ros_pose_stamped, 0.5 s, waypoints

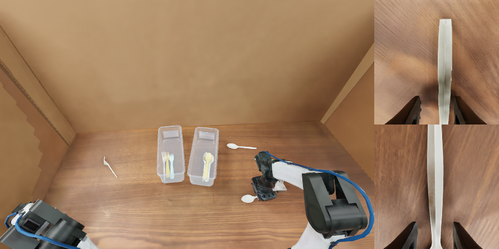R 288 -238 17, 1 0 -100, -98 -18 -1, 31. L 164 589 18, 1 3 -100, 72 -70 -1, 29. Camera -53 73 843, 71 0 -71, -3 -100 -4
right_pose: {position: {x: 0.2880, y: -0.2375, z: 0.0175}, orientation: {x: -0.767, y: 0.641, z: -0.003, w: 0.005}}
right_gripper: {position: 0.0307}
left_pose: {position: {x: 0.1637, y: 0.5892, z: 0.0182}, orientation: {x: -0.921, y: -0.389, z: -0.010, w: 0.011}}
left_gripper: {position: 0.0290}

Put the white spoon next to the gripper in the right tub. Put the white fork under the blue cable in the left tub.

right_pose: {position: {x: 0.2843, y: -0.2375, z: 0.0093}, orientation: {x: -0.770, y: 0.638, z: 0.010, w: -0.006}}
right_gripper: {position: 0.0310}
left_pose: {position: {x: 0.1585, y: 0.5770, z: 0.0089}, orientation: {x: -0.921, y: -0.389, z: 0.006, w: 0.000}}
left_gripper: {position: 0.0300}
